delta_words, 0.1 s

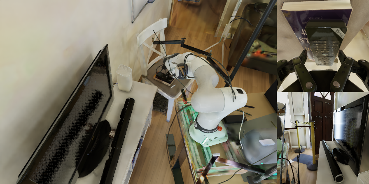R 256 1323 1234, -41 85 32, -60 1 -80, 78. Camera 1223, 0 79 62, 100 0 0

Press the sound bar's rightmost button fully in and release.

R right 10 up 34 near 17 tipnear 1 open 1
